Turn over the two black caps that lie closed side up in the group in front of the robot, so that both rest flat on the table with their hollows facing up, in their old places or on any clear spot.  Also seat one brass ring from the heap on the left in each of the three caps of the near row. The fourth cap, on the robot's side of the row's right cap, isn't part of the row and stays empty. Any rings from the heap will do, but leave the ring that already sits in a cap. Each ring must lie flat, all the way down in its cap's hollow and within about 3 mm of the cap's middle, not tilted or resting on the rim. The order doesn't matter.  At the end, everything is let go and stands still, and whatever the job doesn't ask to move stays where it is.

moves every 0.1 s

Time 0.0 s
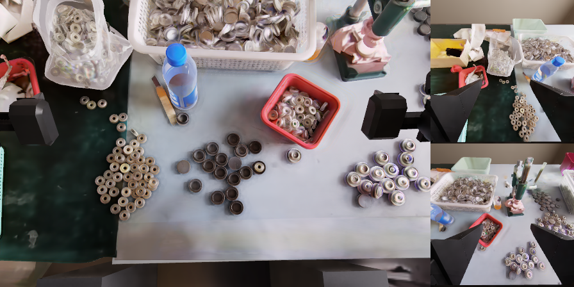C574 R571616306498566575600500503087 L419613303501563577600499500087

R490509498496498500460 L507512495495502500460
R480518496492495501460 L514523491491503499460
R466531493487492501467 L523538484484506499461
R458539492484490501488 L528548480480507499482
R453543491482489500507 L531552478478508500500
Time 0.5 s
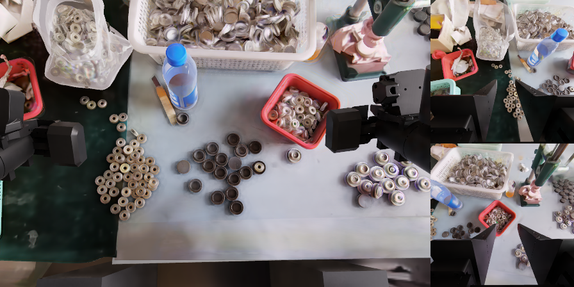C574 R556629303488579560599503516038 L429629296508580560600497491031

R455543491482490499500 L530552478479508501500
R454542491483490498500 L530552478479509502500
R454542490483490497500 L530552478479509503500
R454542491483491495500 L531551479479509505500
R454542491483491494500 L530551478480509506500
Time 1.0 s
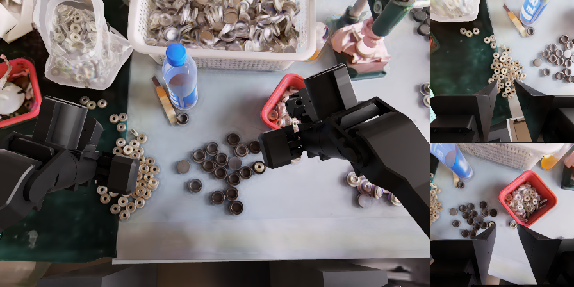C574 R532651297485594531595505531037 L445655284509596525597497477029

R455541491484492493500 L529550479481509507500
R455542491484492492500 L528549479481509507500
R456541492485493491500 L522536485486507506500
R456540491486493491500 L514524490491505504500
R468528494490495493500 L507510497496502502500
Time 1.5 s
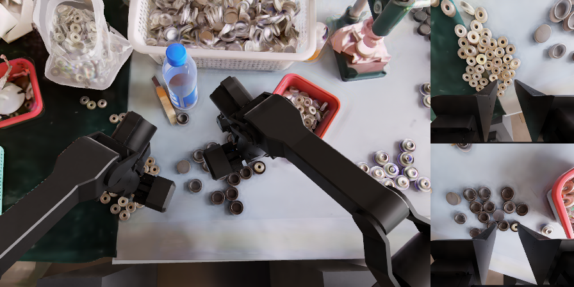C574 R511671292497600504590501543037 L455674275500600500594500466029

R479519496493497495500 L502503499
R491508500497499498500
R497503500
hold
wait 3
R502509500501498500500 L501511500
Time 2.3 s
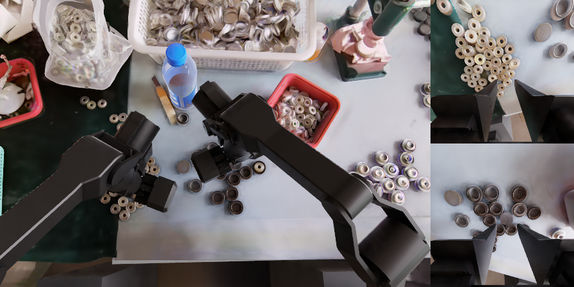C574 R507675292501600499589500545037 L455674275500600500594500466029

R503517498501496500500 L500522499
R502518499500497500500 L500524498
R501514499 L500518499
R500511500 L500510500500500499486
R501511500 L499503500500500499486
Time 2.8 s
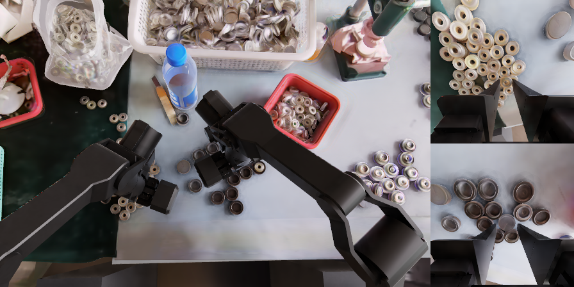C574 R508682291500600500588500547037 L455682275501600500594499466020

R500506501501500500487
R499502501501500500487
hold
hold
L500501500500500500507
R500499501500500500507
